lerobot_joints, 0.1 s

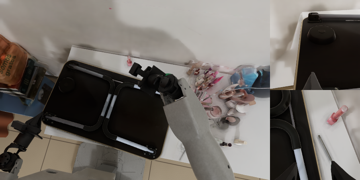R joints -11 -43 29 111 7 -41 52, 520 -133 137, 34 50 -80, 93 -32 19, 42. L joints -52 7 9 -119 8 -6 14, 294 276 61, 95 -16 -27, -16 -99 1, 0. Camera 269 -151 858, 26 5 -96, 19 -98 0
{"right_j1.pos": -10.5, "right_j2.pos": -42.5, "right_j3.pos": 28.6, "right_j4.pos": 111.2, "right_j5.pos": 6.7, "right_j6.pos": -41.1, "right_j7.pos": 51.5, "right_grip.pos": 47, "left_j1.pos": -51.7, "left_j2.pos": 6.5, "left_j3.pos": 9.4, "left_j4.pos": -119.4, "left_j5.pos": 8.4, "left_j6.pos": -6.0, "left_j7.pos": 13.9, "left_grip.pos": 0}

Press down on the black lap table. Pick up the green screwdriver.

{"right_j1.pos": -27.9, "right_j2.pos": -41.5, "right_j3.pos": 45.4, "right_j4.pos": 95.4, "right_j5.pos": 16.3, "right_j6.pos": -30.7, "right_j7.pos": 68.7, "right_grip.pos": 47, "left_j1.pos": -51.0, "left_j2.pos": 5.2, "left_j3.pos": 9.7, "left_j4.pos": -118.4, "left_j5.pos": 7.6, "left_j6.pos": -6.7, "left_j7.pos": 15.7, "left_grip.pos": 0}
